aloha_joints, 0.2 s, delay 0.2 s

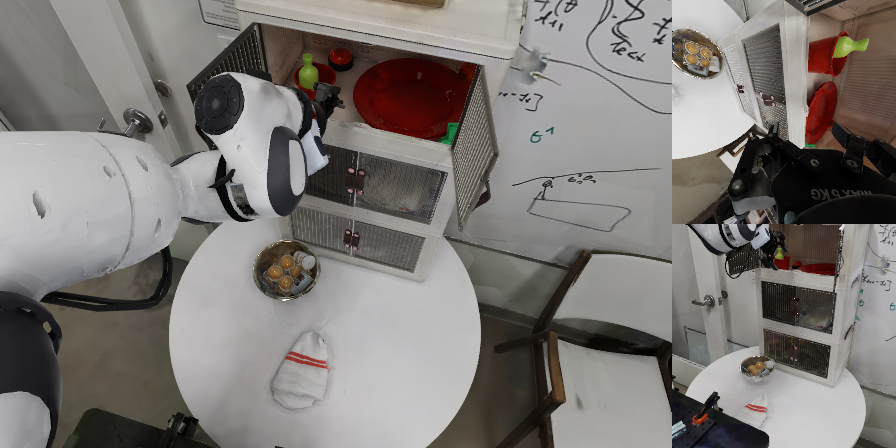R joints 33 14 -41 -122 -18 177 115, 718 -74 644, 66 -21 -72, 72 -11 69, 87. Camera 162 -232 1224, 52 14 -84, 27 -96 0
[0.577, 0.236, -0.715, -2.137, -0.316, 3.083, 2.012, 1.00]

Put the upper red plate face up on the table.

[0.597, 0.279, -0.742, -2.101, -0.327, 3.111, 2.060, 1.00]
